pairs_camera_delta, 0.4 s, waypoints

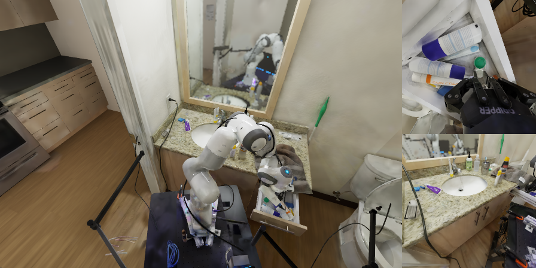R 471 425 1200, 4 65 76, -59 -60 54, 25. Camera 1028, 0 -74 -67

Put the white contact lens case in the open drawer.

position x=+1 y=+1 z=-1 rotation rx=-0.2 ry=+0.2 rz=-0.1 grip=-20
